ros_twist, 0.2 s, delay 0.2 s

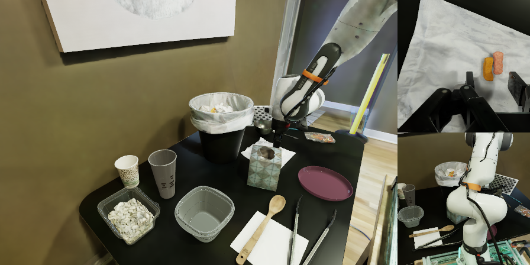R 497 -197 47, 1 -1 -100, -35 94 -2, 41. Camera 207 601 566, 62 -62 -47, -72 -70 -3

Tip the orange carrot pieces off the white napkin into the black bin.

twist: {linear: {x: 0.000, y: 0.000, z: 0.000}, angular: {x: 0.00, y: 0.00, z: 0.00}}
gripper: {position: 0.042}
